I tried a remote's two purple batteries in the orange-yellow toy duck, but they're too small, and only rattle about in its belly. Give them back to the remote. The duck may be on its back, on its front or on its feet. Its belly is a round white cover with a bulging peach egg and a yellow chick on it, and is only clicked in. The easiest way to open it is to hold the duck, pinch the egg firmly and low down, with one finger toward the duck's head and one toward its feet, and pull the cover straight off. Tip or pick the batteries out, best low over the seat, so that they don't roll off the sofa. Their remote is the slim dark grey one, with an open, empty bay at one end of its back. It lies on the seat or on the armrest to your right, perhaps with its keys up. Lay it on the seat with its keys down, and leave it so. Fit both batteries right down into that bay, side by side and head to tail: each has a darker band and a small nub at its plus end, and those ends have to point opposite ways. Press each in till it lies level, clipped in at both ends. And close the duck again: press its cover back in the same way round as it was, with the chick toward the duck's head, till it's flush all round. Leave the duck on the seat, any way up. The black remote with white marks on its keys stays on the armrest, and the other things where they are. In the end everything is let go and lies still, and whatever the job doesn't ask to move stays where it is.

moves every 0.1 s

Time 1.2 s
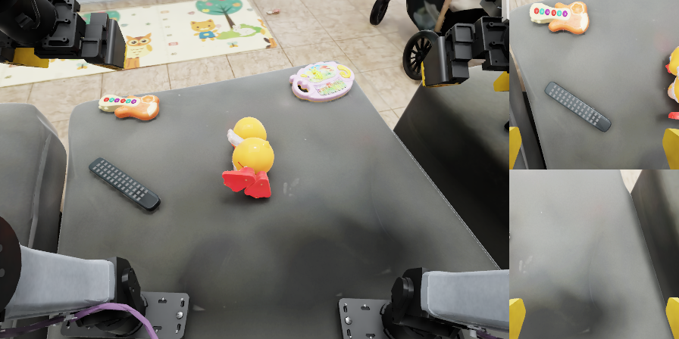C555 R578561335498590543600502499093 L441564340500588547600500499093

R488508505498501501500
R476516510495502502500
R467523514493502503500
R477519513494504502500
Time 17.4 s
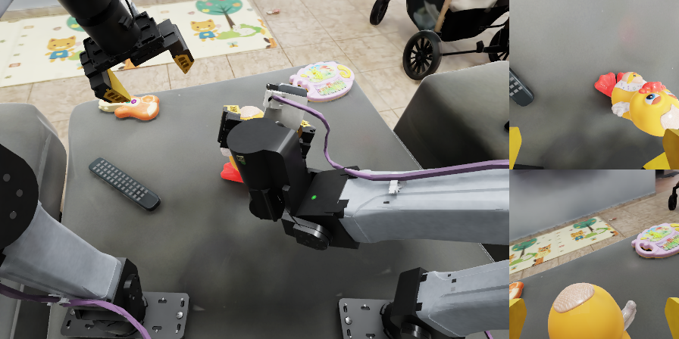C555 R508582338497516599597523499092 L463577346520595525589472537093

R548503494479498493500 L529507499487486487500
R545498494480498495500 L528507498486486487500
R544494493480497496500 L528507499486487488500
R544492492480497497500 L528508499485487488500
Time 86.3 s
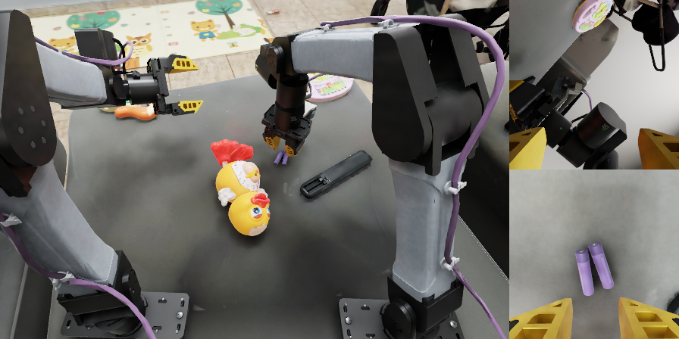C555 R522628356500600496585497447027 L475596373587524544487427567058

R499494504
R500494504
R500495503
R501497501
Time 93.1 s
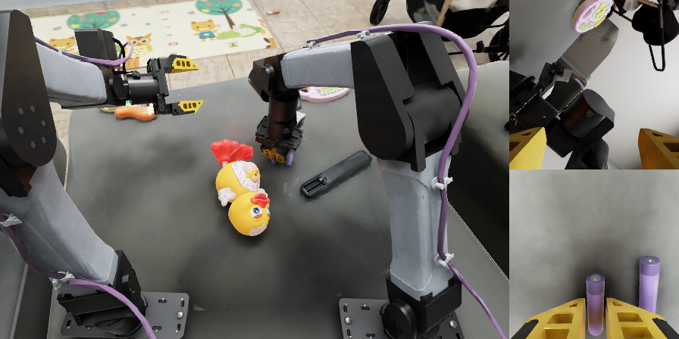C555 R519636357500600496589498455010 L475596373587524544487427567059

R500459500501501500500
R509462492502507500500
R519467483502513501500
R528471474503519501500
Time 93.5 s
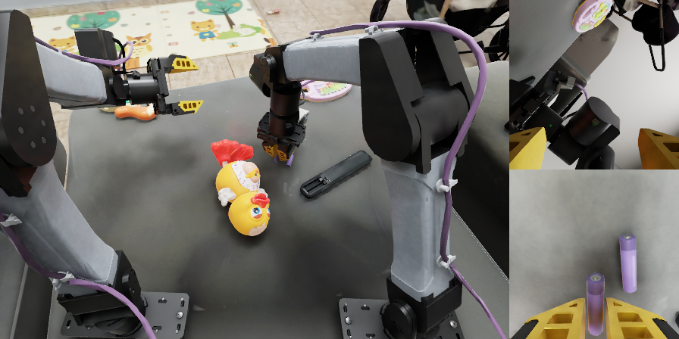C555 R521632353502600492588495452010 L475596373587524544487427567059

R534472471504524501500
R526475483507521502500
R525479487508523503500
R523482490509522503500
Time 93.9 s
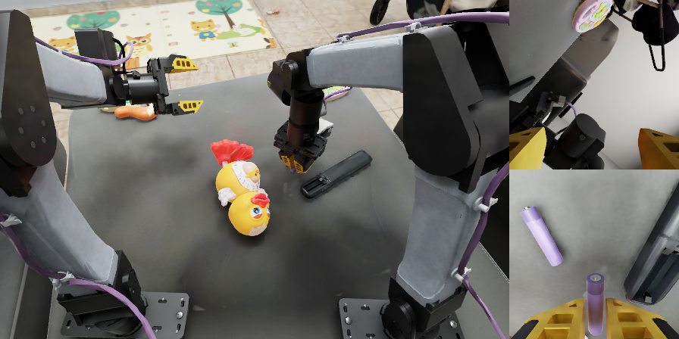C555 R531629342503599489578491438010 L475596373587524544487427567059

R522484490509521503500
R519483494510520503500
R515484498510518503500
R513486499510516503500
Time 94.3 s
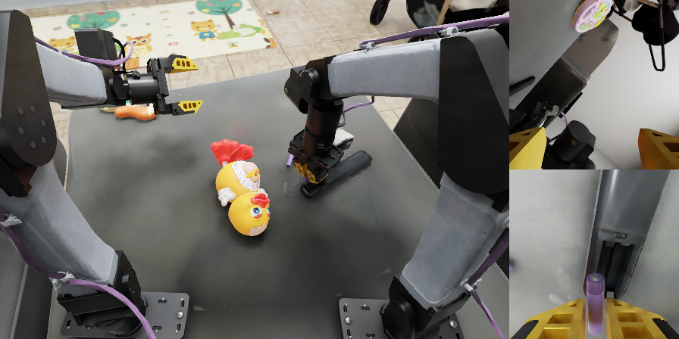C555 R537628336502599490567491427010 L475596373587524544487427567059

R511487501509514503500
R509487502509512503500
R507487504509510503500
R505489505509508503500
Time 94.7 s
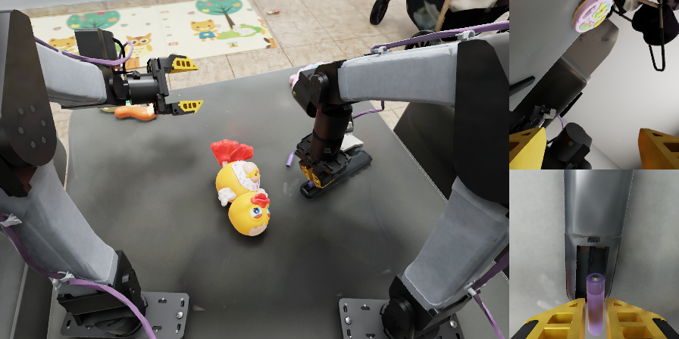C555 R540628334502599490561491422010 L475596373587524544487427567059

R504492506509507502500
R503495507509506502500
R503495508509506502500
R502492509509505503500
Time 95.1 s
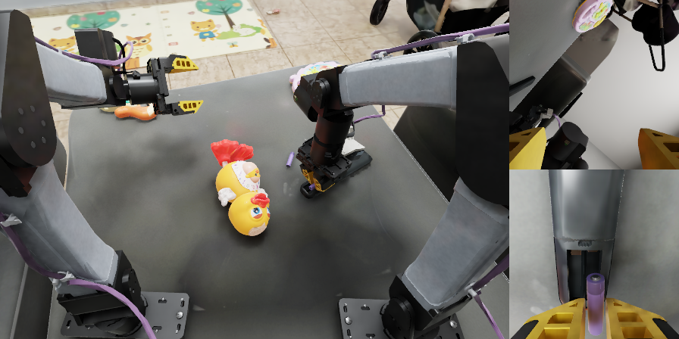C555 R540630333502599490560491421010 L475596373587524544487427567059

R502490510509505503500
R502489510509505502500
R502488509508505502500
R502488508508505502500
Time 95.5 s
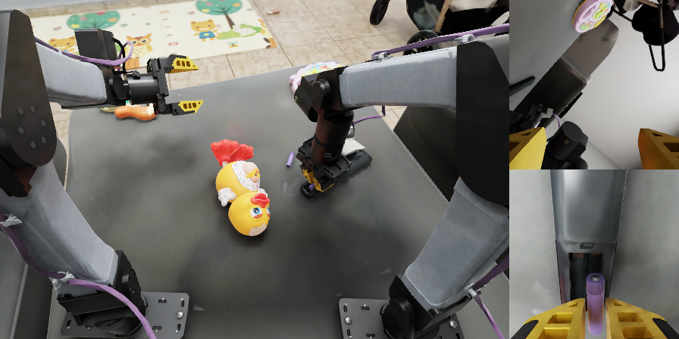C555 R541630333501600491559492420010 L475596373587524544487427567059

R502488508508504502500
R502489507507504502500
R501492506505502501500
R500497504503501500500
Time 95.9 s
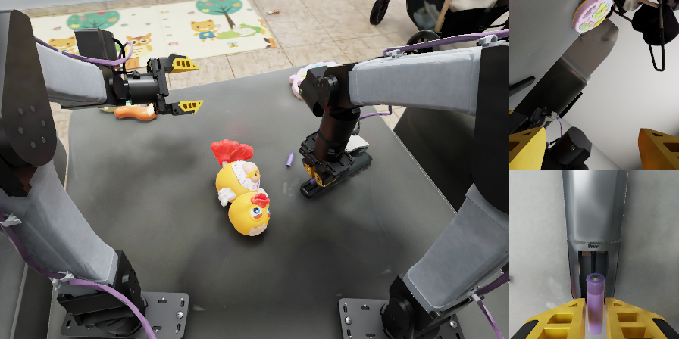C555 R541627335499600497557498418010 L475596373587524544487427567059

hold
hold
hold
hold
R501505497
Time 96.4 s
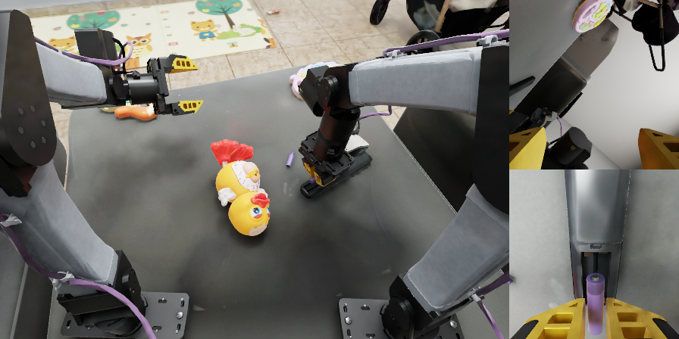C555 R541627335499600498556499417010 L475596373587524544487427567059

R502509496
R501508496
R500507499
R499506502
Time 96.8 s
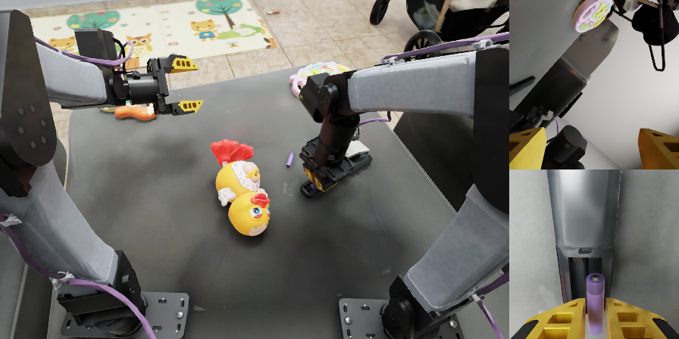C555 R541630334499600497556498417010 L475596373587524544487427567059

R500505502
R500506502
R500507501
R500508501
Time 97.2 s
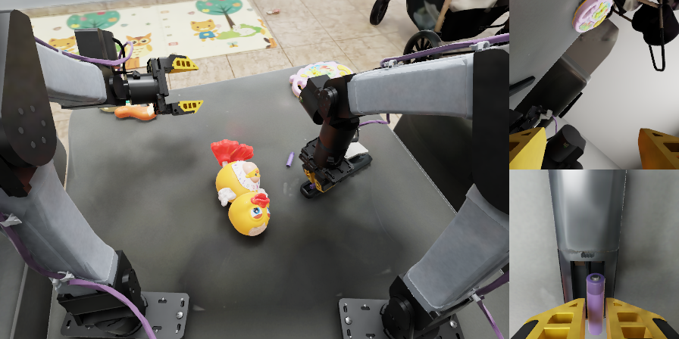C555 R541631334499600498556499417010 L475596373587524544487427567059

R500508500
R500508500
R501509500
R501508499
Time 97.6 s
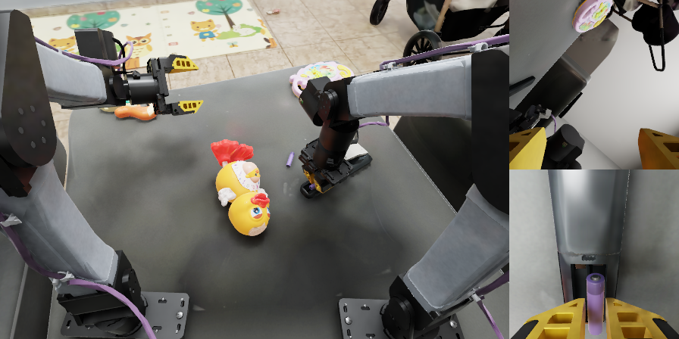C555 R541632334498600499556500417010 L475596373587524544487427567059

R501507499
R500506499
R501506499
R501506499
R501506499
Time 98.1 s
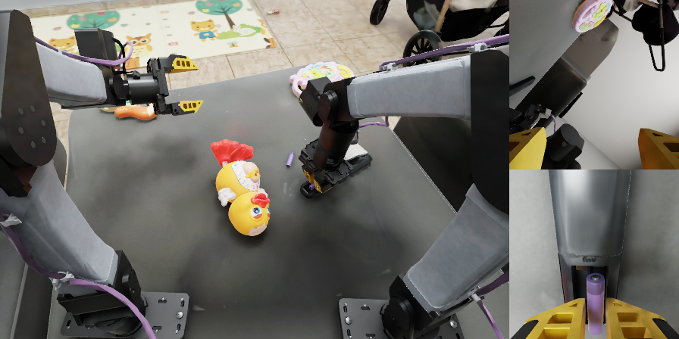C555 R541632334498600499556500417010 L475596373587524544487427567059

R501505499
R500504499
hold
hold
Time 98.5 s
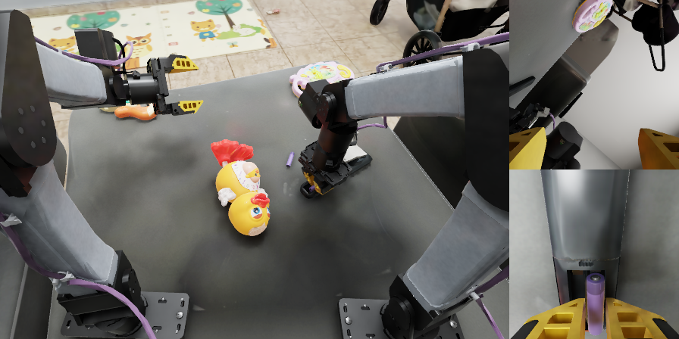C555 R542633334499600498556499417010 L475596373587524544487427567059

hold
R500500500500500500514
R500500500500500500507
hold
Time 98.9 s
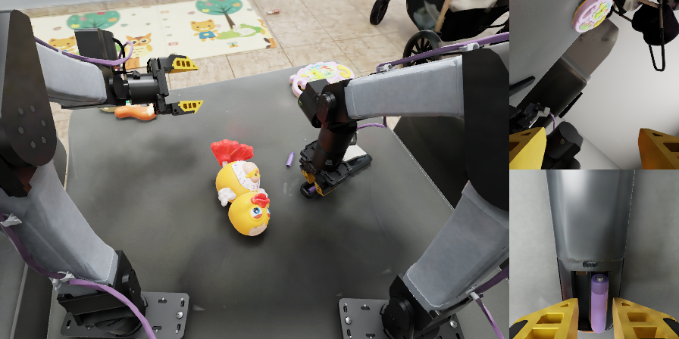C555 R541633334499600499556499417019 L475596373587524544487427567059

hold
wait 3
R500495499
R500489499
R500487499
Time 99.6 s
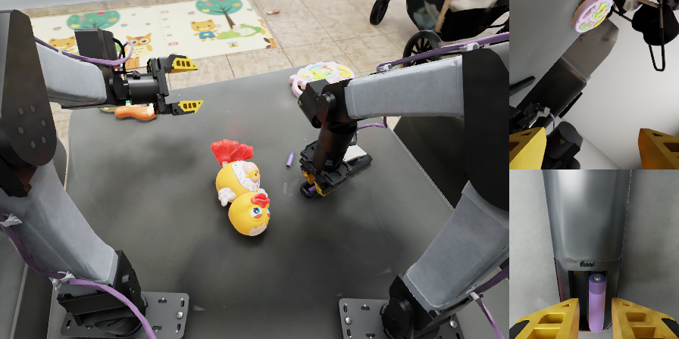C555 R542633334499600498556498417018 L475596373587524544487427567059

R500486499
R499486502501500501495
R499487502501500501495
R499488503502500501493
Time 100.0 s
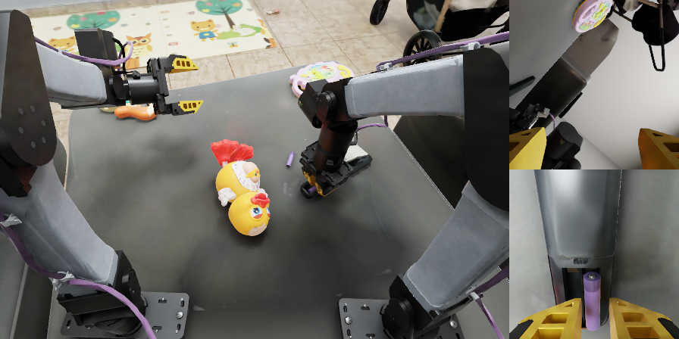C555 R542633333500600496556497417014 L475596373587524544487427567059

R499488503502500501494
R499488503502500501495
R499488503502500501495
R499489504502500501495
